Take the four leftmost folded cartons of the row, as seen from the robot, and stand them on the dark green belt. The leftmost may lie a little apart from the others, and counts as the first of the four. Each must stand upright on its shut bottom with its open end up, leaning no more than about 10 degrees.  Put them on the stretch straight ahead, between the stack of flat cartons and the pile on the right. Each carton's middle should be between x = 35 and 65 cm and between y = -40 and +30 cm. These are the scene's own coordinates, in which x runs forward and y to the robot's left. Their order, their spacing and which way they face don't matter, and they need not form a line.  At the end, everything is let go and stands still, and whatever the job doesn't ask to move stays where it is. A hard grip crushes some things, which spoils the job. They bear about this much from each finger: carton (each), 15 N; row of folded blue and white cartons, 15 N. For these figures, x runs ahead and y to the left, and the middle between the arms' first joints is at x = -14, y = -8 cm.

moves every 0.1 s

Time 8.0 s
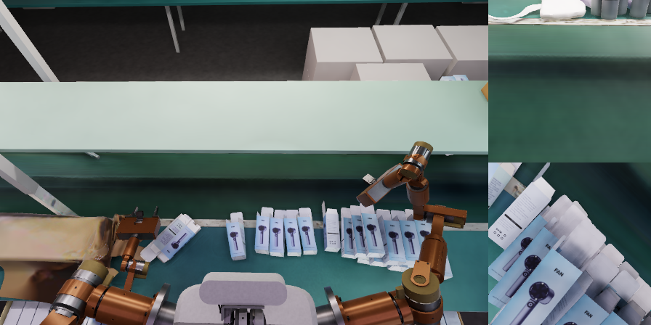C556 R607734372501596528579482559084e653734351 L383792387500534594600500499084e385781236

L516501501493500498500
L530501502487501497500
L543499503483501495500e492515540
L549500502480501494500e492518556
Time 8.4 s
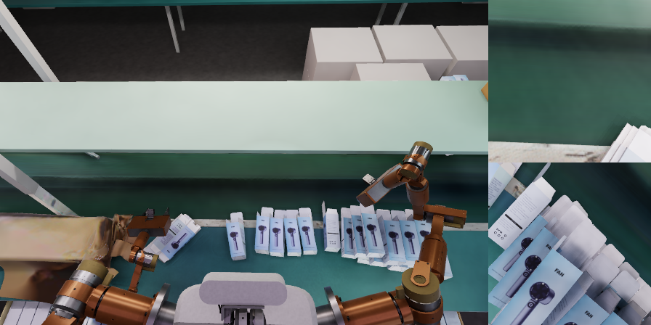C556 R607734372501596528579482559084e652734351 L398795386503555584600495500084e387785247

L551500499479502496500
L550499497479501495500
L552498496480501494500e514510570
L552499494480501494500e510504570
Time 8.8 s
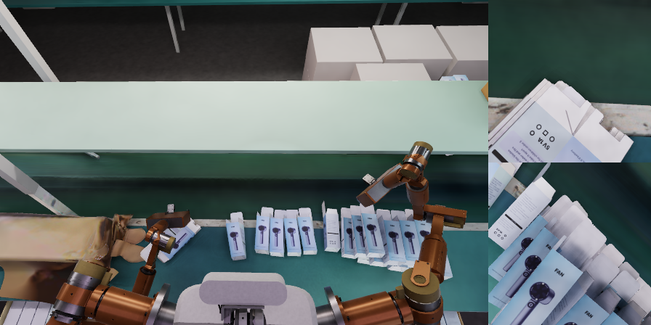C556 R607734372501596528579482559084e652734351 L420796383509579561599488501084e395790274

L551499490480501495500
L548499488480501495500
L550499486480501494500e527492549
L550499485480501495500e521490545
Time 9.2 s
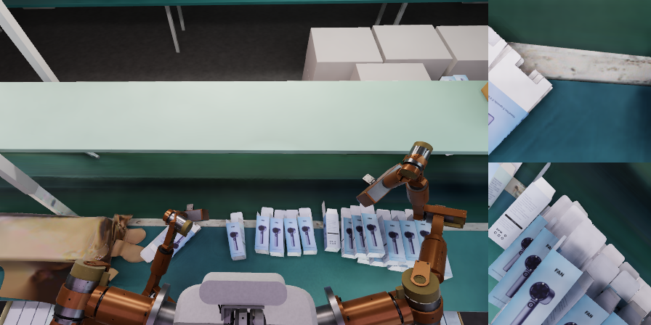C556 R607734372501596528579482559084e652734351 L442797376516593533598482505084e408788296

L548500483481502496500
L547499481481501495500
L546500479481501495500e505489534
L545500478481501495500e502490532
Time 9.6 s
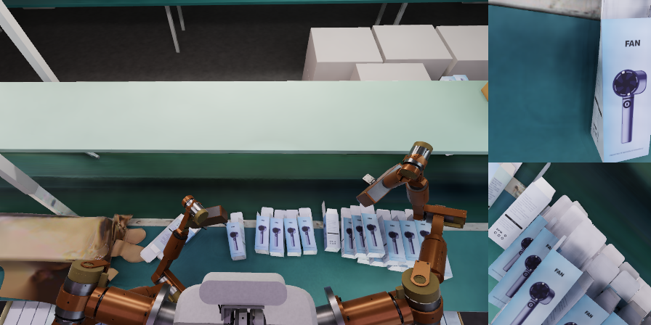C556 R607734372501596528579482559084e652734351 L464798365523597503597477510084e416784309

L544500477481501495500
L543500477481502495500
L523500488490501498500e499494516
L503499499e494498507
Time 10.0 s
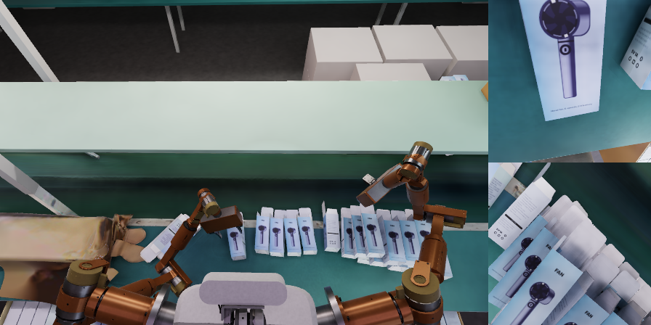C556 R607734372501596528579482559084e652734351 L478798357527595483596475513084e418780317

L498499501
L498499502
L498499502
L498499501
hold
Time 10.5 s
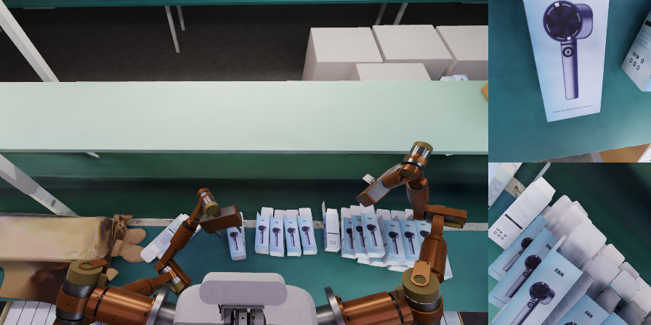C556 R607734372501596528579482559084e652734351 L477798358527595483596475513084e417780318

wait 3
L491499509504498500500
L483499518508497501500
L475500526511496503500e463500515
L471500530513494503500e453499518
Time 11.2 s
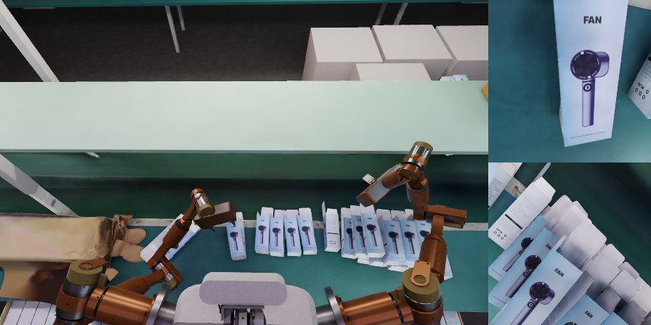C556 R607734372501596528579482559084e652734351 L469797367526597497596475515084e408781321

L468502532514494503500
L469503532514495503500
L482502518507497502500e476499504
L495501503e489498505
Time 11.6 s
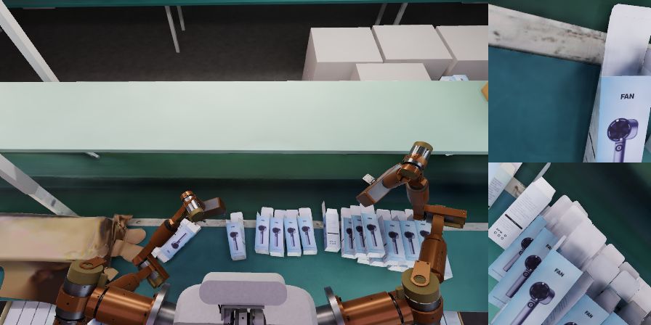C556 R607734372501596528579482559084e652734351 L459798377522597513595476518084e395781324

hold
hold
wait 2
L504513502
L509527505
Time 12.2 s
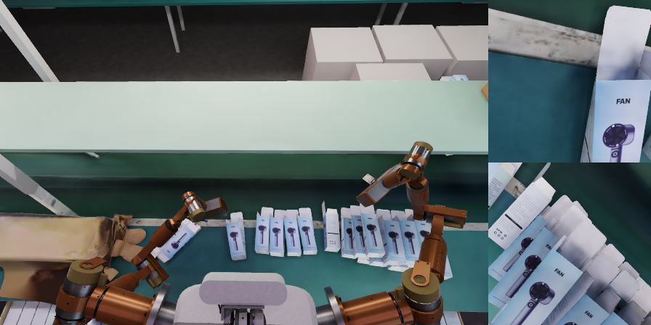C556 R607734372501596528579482559084e652734351 L461802378523597513595475518084e394781323

L510535506
L511539505e488501496
L506534503e485500499
L501528502
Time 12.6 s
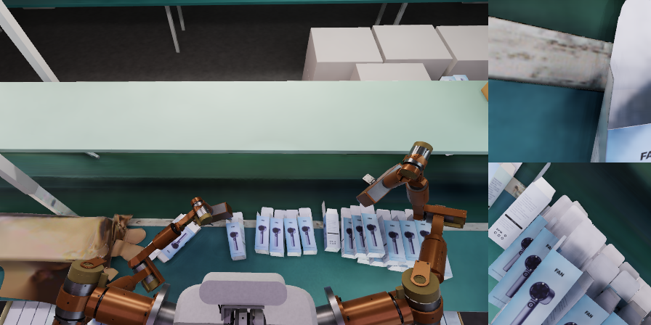C556 R607734372501596528579482559084e652734351 L465816379523597513595475518084e390782320

L488515495500496500500
L478504488500493500500
L475502483500488500500e481506479
L475501480500483500500e483507475
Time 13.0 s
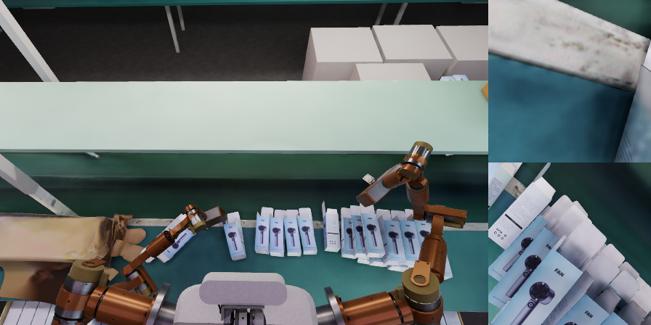C556 R607734372501596528579482559084e652734351 L457819375521596517591475532084e385784314

L480493483500486501500
L486485486500490501500
L500474488497495498500
L511468488494501496500
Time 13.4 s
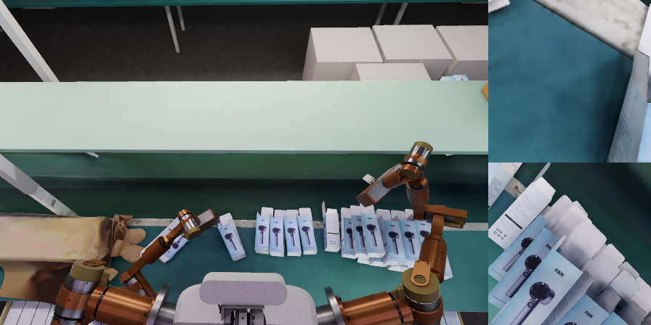C556 R607734372501596528579482559084e652734351 L452811368519597515587476544084e385786310

L527473485490504494500e521494523
L540480480487504492500e526493523
L543482479486505492500
L543482478485505492500
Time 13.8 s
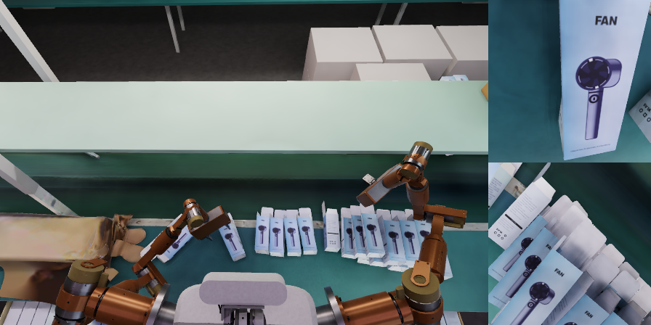C556 R607734372501596528579482559084e652734351 L468802359530595494587475543084e395783317

L525489488492502495500
L506497498e497497507
Le492498507
hold
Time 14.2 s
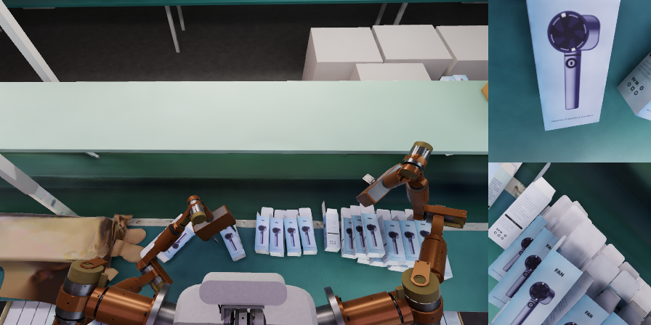C556 R607734372501596528579482559084e652734351 L472801357532594489587475543084e399783319

hold
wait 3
L506513500500502500495
L511526500501503499495
L512530499501502499495e484501497
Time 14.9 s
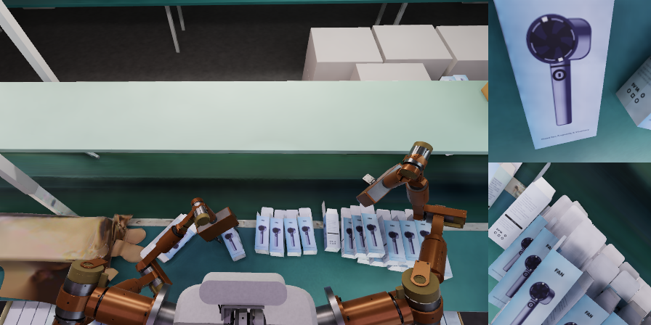C556 R607734372501596528579482559084e652734351 L476807357533594489587473541079e398783318

L511532497501502499495e482500500
L508529498501501500495
L507526497500500501495
L505514498500500500495
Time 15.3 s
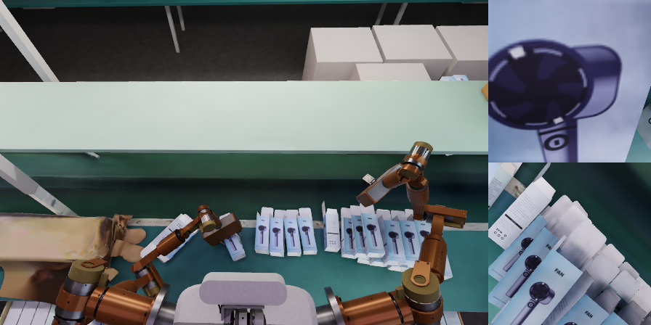C556 R607734372501596528579482559084e652734351 L479819356533594490588473540073e394784317

L501503499500500500495e494498505
L500500500500500500495e494497506
L499500501500500500495
L500500500500500500495
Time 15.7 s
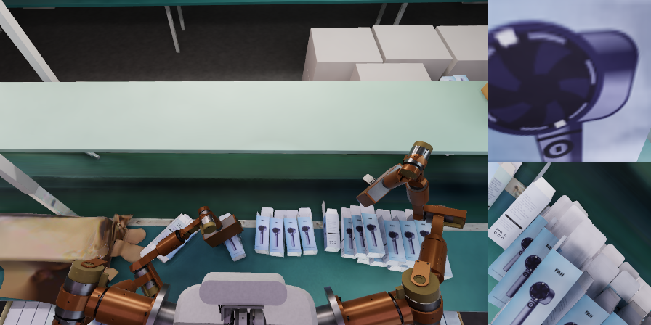C556 R607734372501596528579482559084e652734351 L480819355533594489588473539067e393783317

L500500500500500500495
L500500500500500500495
L500500500500500500495
L500500500500500500495
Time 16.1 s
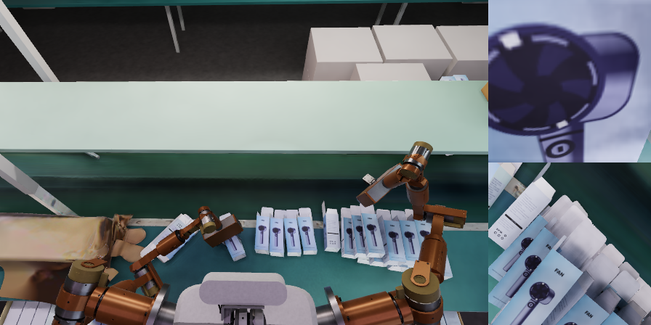C556 R607734372501596528579482559084e652734351 L480819355533594490588473539060e393783317

L500500500500500500495
L500500500500500500495
hold
L498488499
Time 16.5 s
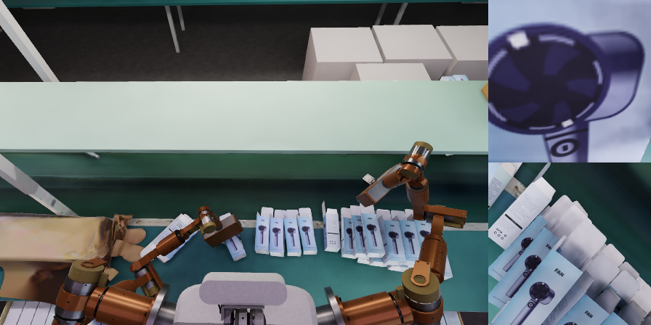C556 R607734372501596528579482559084e652734351 L480818355533594490588473539057e393783318

L495475498
L495469497
L495467497e495491519
L497481499e493493515
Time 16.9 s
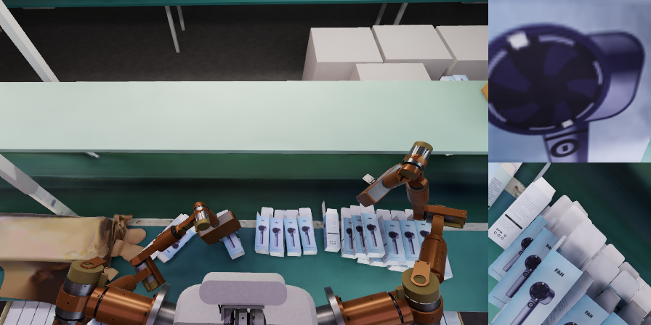C556 R607734372501596528579482559084e652734351 L478806355534594490588473540057e392781323

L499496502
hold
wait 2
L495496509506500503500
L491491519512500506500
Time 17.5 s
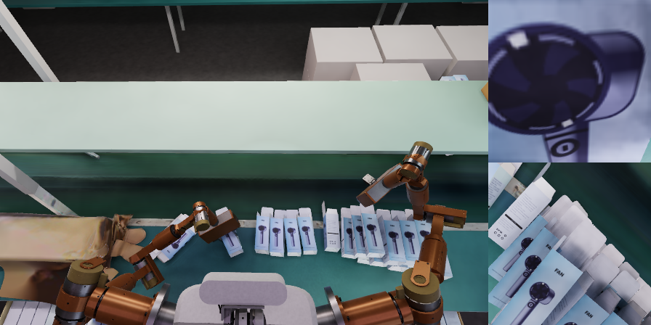C556 R607734372501596528579482559084e652734351 L476805357531595495589473538057e391780325

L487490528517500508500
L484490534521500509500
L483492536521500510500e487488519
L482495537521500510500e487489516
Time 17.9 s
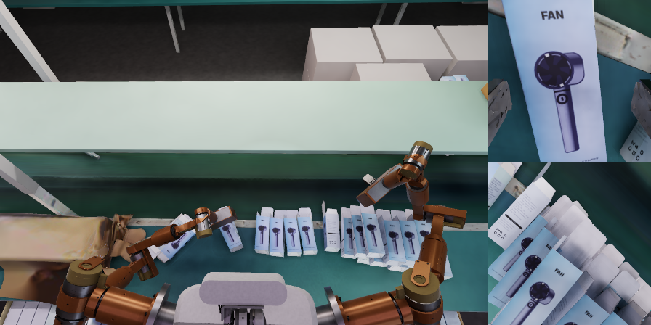C556 R607734372501596528579482559084e652734351 L470801372518595525592475530056e388775333

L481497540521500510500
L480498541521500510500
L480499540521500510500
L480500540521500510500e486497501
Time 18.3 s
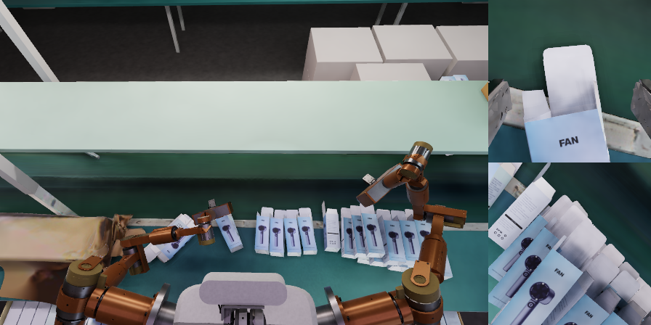C556 R607734372501596528579482559084e652734351 L463800387506586551595479524055e382772337

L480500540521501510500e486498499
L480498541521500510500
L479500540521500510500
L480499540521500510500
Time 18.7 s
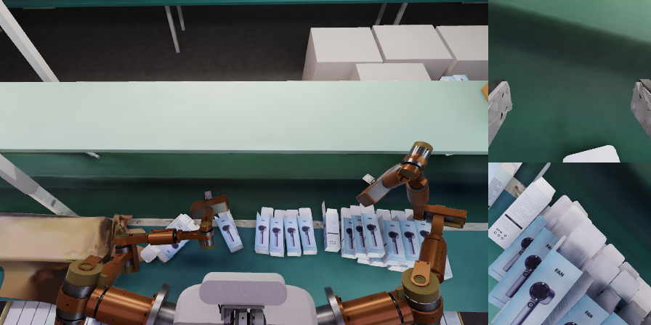C556 R607734372501596528579482559084e652734351 L453800407495561579598487517055e375770338

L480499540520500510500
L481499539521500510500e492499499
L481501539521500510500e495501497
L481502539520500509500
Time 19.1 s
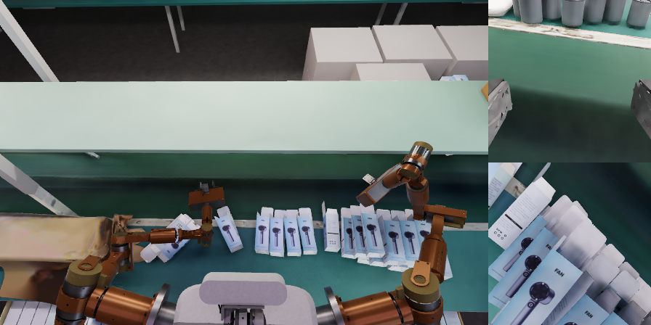C556 R607734372501596528579482559084e652734351 L446800425488532594599496514055e373769339

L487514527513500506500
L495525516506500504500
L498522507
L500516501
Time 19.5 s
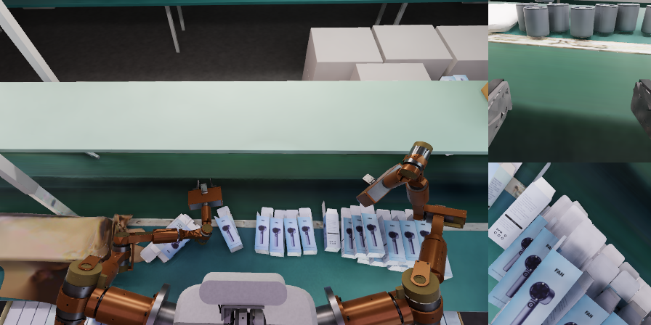C556 R607734372501596528579482559084e652734351 L442808432486522596599500514055e374769339

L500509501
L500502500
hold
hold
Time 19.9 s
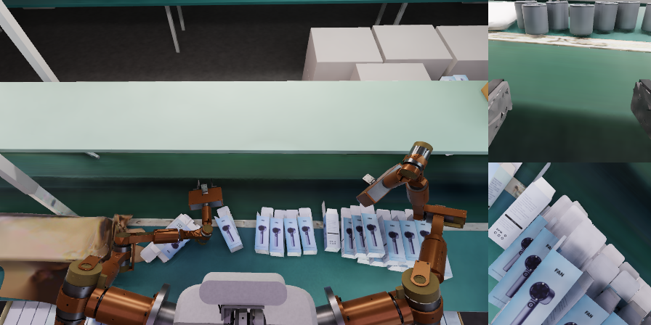C556 R607734372501596528579482559084e652734351 L442809432486522597599500514055e375769339

L502487492500500500529
L503474485500500500529
L507474475493500496510
L511477466486500493500
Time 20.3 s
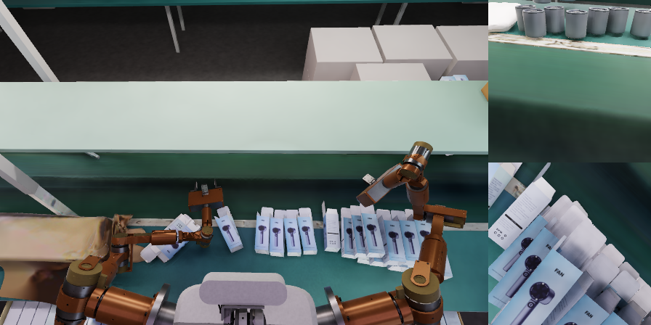C556 R607734372501596528579482559084e652734351 L446800423488530595599497514084e373770338

L512488467482500491500
L513498470480500490500e506509489
L515500471479500490500e511510489
L516501470478500490500
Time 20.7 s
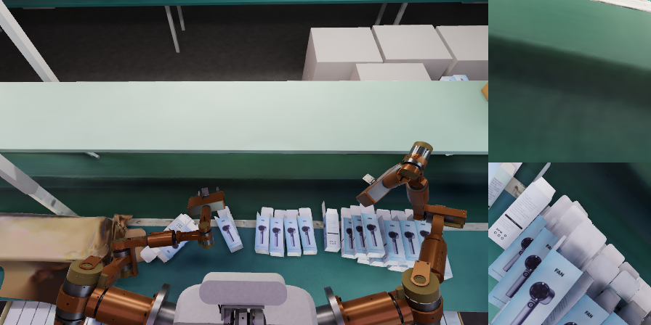C556 R607734372501596528579482559084e652734351 L450798410493559581598489517084e375772334

L515501469478500490500
L515501470479500490500
L515501470479500490500
L515501471479500490500
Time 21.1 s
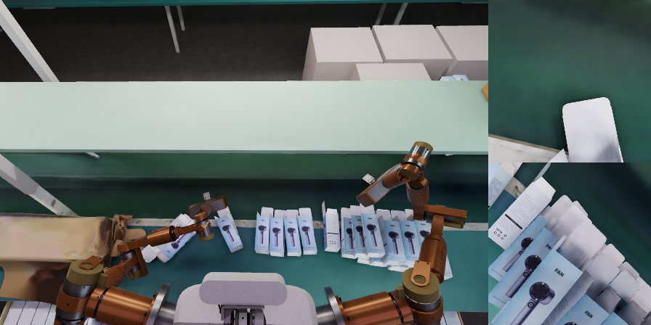C556 R607734372501596528579482559084e652734351 L456800396503582557596482522084e381775333

L515501471479499490500e522508493
L515500470479499490500e523508492
L516501469478500490500
L516501470479500490500
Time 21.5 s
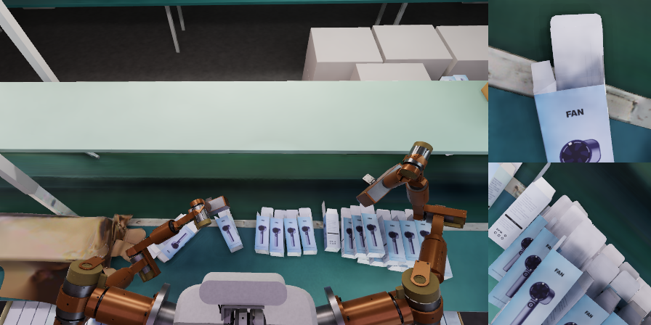C556 R607734372501596528579482559084e652734351 L461800385513594530593477529084e388777331

L516501470479500490500
L515501470479500490500
L515500470479500490500e506501500
L515501470479500490500e503500500
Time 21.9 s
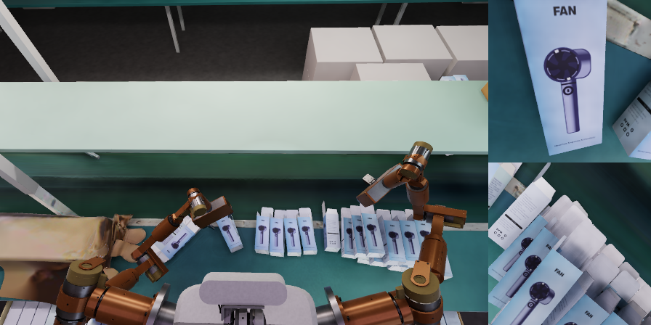C556 R607734372501596528579482559084e652734351 L469801369529595495589475538084e394778329

L507500484488500495500
L501500497497500499500
hold
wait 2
L505513499500500499495
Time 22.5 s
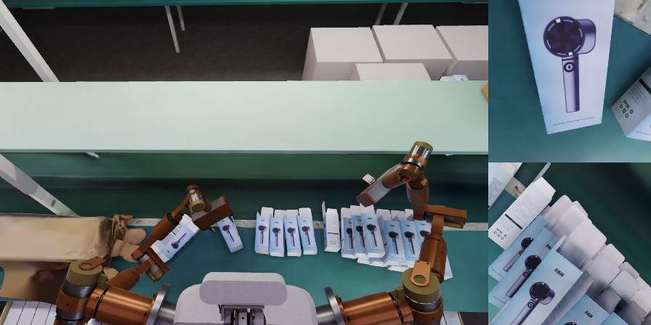C556 R607734372501596528579482559084e652734351 L470801368532594489588475540083e394779328

L511526497501499499495
L512531496501499499495
L512532496500500499495e491503493
L510529496500500500495e490500498
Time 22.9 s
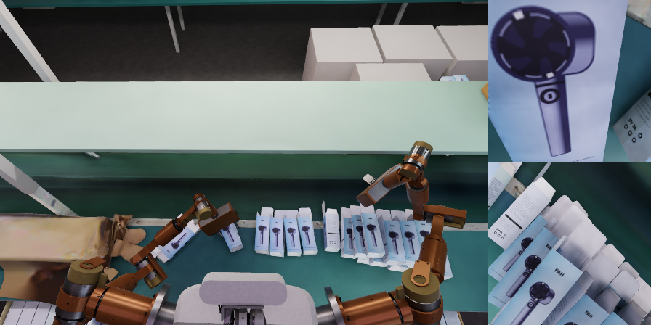C556 R607734372501596528579482559084e652734351 L476814366534594490588473540077e393781324

L508525497500500500495
L504513499500500500495
L501503499500500500495
L500500500500500500495
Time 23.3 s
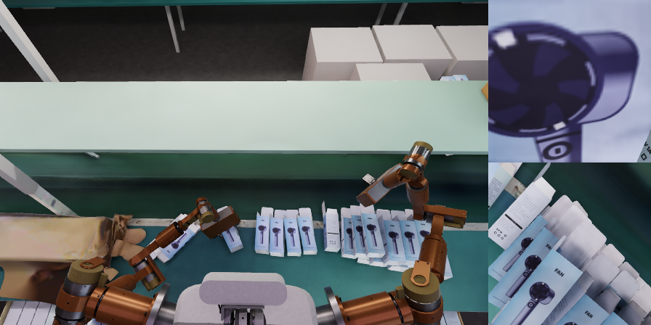C556 R607734372501596528579482559084e652734351 L477819365533594490587473541070e391781323

L500500500500500500495
L500500500500500500495
L500500500500500500495
L500500500500500500495
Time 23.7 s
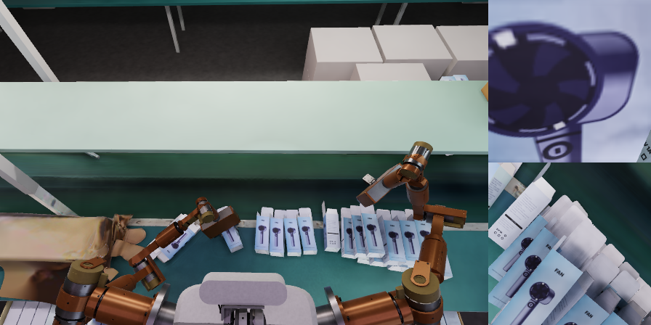C556 R607734372501596528579482559084e652734351 L477819365533594490587473541064e391781323

L500500500500500500495
L500500500500500500495
L500500500500500500495
L500500500500500500495
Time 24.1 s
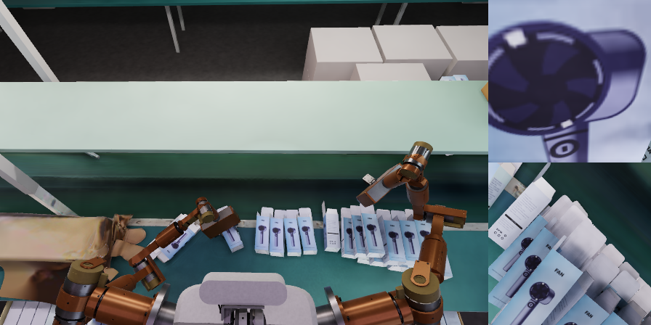C556 R607734372501596528579482559084e652734351 L477819365533594490587473541058e391781323

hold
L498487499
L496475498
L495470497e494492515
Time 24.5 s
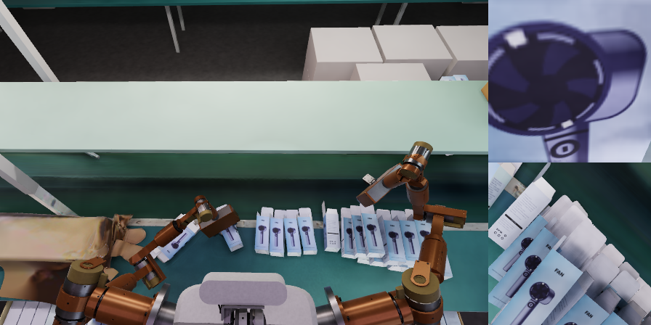C556 R607734372501596528579482559084e652734351 L476812364534594490587473540057e392780325

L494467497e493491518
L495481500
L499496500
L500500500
